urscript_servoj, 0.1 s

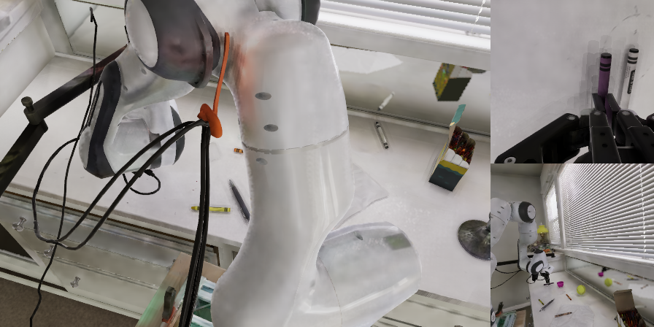R joints 44 33 17 -134 13 193 44, 301 537 24, 16 45 -88, -2 89 45, 8. Camera -219 -1 846, 56 24 -79, 40 -92 0
servoj([0.7748, 0.5675, 0.2931, -2.3310, 0.2348, 3.3648, 0.7736])
rq_move(233)

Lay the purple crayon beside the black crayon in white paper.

servoj([0.8174, 0.6006, 0.2645, -2.2979, 0.2540, 3.3916, 0.7816])
rq_move(255)
